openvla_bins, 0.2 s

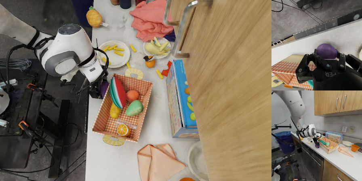R -148 2 853, 17 57 80, 25 -81 53, 77. Camera 786, 1 -45 -89

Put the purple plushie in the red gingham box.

128 128 128 128 127 128 104
